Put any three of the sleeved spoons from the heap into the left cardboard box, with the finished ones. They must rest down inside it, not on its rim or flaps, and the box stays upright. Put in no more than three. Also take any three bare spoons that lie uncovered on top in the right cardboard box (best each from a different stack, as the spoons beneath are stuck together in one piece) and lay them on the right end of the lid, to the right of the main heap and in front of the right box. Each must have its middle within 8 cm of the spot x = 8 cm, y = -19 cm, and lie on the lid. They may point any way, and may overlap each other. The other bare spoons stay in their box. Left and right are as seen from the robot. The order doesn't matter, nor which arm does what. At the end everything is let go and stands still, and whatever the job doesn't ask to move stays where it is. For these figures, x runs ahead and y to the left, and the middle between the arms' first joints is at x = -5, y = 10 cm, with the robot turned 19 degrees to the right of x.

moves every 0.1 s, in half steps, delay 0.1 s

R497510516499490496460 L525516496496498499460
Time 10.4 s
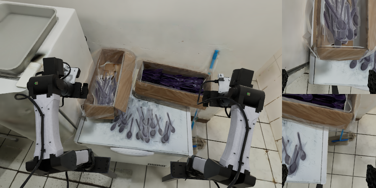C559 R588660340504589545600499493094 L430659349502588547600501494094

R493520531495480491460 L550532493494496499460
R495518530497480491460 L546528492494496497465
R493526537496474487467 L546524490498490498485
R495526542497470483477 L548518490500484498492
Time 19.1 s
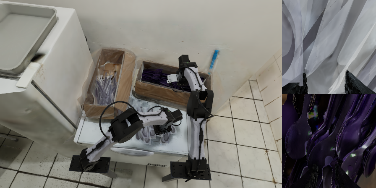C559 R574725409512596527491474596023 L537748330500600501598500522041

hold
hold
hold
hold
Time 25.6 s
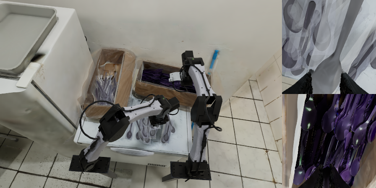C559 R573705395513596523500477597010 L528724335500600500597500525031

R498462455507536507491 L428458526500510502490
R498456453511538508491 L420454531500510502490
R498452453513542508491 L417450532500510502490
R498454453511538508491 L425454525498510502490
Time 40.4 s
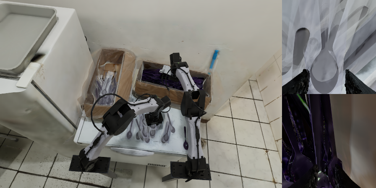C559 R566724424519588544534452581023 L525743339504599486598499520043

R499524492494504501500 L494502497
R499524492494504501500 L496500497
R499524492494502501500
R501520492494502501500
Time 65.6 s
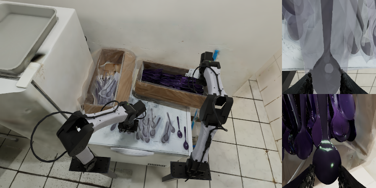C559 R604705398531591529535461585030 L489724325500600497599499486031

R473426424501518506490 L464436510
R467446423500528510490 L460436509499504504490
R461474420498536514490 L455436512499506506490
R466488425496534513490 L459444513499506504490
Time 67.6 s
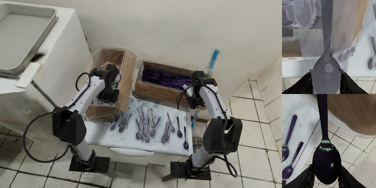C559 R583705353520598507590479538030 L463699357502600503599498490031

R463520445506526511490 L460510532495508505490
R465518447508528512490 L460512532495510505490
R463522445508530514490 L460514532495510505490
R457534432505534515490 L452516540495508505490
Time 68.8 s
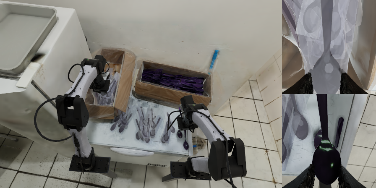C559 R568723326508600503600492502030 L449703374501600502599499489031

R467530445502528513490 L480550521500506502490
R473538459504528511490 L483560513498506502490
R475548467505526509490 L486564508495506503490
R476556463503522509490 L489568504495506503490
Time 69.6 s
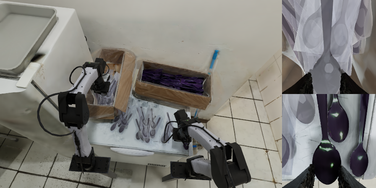C559 R562737315502600504599499484030 L447712377501600504599499488031

R494536487 L488546498495504503490
R494530487 L488544498495504503490
R496526489 L487544496495504503490
R496524489 L487546494495504503490
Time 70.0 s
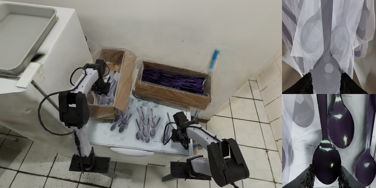C559 R561741315501600505599499483030 L447714378501600505599499488031

R496524485 L487546494493504503490
R496524485 L487544496495504503490
R497520483 L487540496495504503490
R499514484 L487536494495504503490
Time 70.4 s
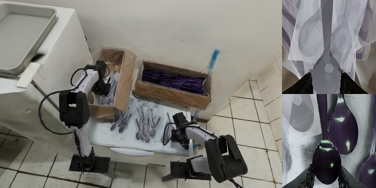C559 R561744316501600506599500483030 L447716378501600505599499488031

R499508484 L489532494493504503490
R499506482496502501514 L489532494493504503514
R500506480494502501514 L487532492493504503514
R500506480494502501512 L487530492493504503513
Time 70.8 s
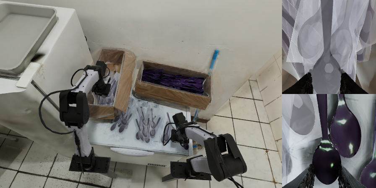C559 R561745316501600506599500483036 L447717378501600504599499488037

R499504482 L489524492495504503500
R498502486 L492516497
R500502490 L498506500
R501500494
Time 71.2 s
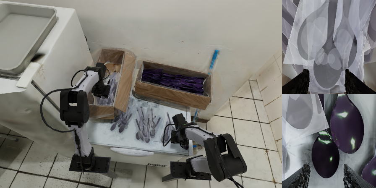C559 R561746314500600505598501482042 L446721377500600502599500487043

R501500496
R503498496
R503498496
hold
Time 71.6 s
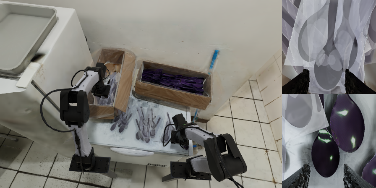C559 R561746314500600504598500482042 L445721377500600502599500486043

hold
hold
hold
hold
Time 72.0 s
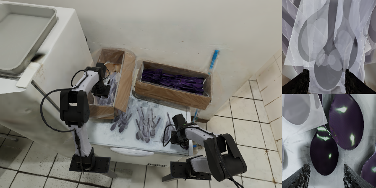C559 R561746313501600503598500482042 L445721377500600502599500486043

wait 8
R501466504 L501474496
R505434505 L499448492
R523402522502498500540 L499418484500500500540
R543388534500498498540 L497390481502500498540
R565394534492496497532 L497376473504500499533
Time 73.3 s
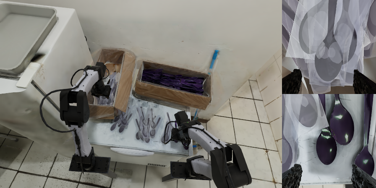C559 R562735317499600508598502481071 L445718376500600499599500486072

R572402529489492496512 L496368463506500499513
R569414524488490498506 L496372455506500499507
R559426521488488498500 L494384450
R546444514486486500500 L494400452
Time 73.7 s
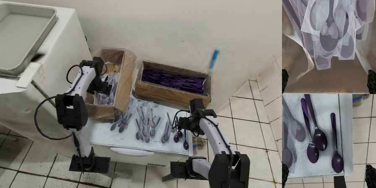C559 R574718325501599510597501477093 L445704372500600500599500486093

R538454513488488500500 L496410455
R521474508490490500500 L497428469
R510490502492492501500 L498442479507500497500
R502502498491492503500 L498454487509500497500
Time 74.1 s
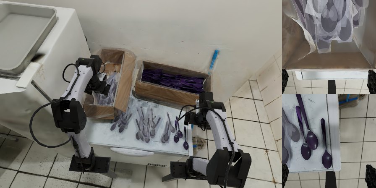C559 R579710328502600507598500480093 L444697367499600498599501486093

R502502502494496501500 L499458492509500497500
R503502507 L499458494509500497500
R503500509 L499458494509500497500
R503500509 L499460496510500500500
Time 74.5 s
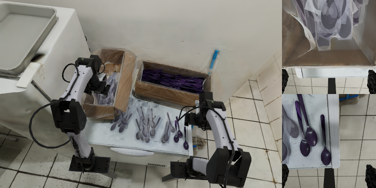C559 R579711327501600505598500482093 L444696366499600498599501486093

R501500506 L498472498508500499500
L500490500
L500502502
L499506504
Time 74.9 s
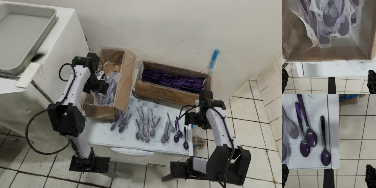C559 R580711328501600504598500483093 L444691365500600503599501487093

L499506504
L499506504
L501508504
L502508502
L502506502
L502506502
L502506502
L502506502
L502506502
L502506502
L502506502
L500504502
hold
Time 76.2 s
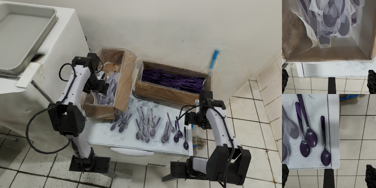C559 R580711328501600504598500483093 L444691366500600502599501487093

hold
hold
hold
hold
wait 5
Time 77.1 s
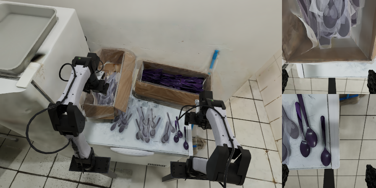C559 R580711328501600504598500483093 L444691366500600503599501486093

hold
hold
hold
hold
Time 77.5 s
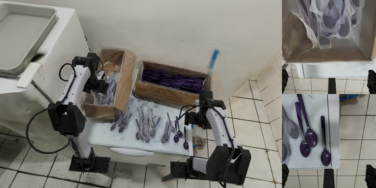C559 R580711328501600504598500483093 L444691366500600503599501486093

done
